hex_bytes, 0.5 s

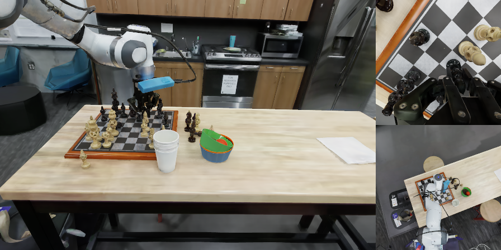R -165 401 778, 0 100 0, -76 0 -65, 25. Camera 467, 2 49 87, 100 -3 0

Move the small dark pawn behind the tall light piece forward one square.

8017FB5768097FC7FFFE5
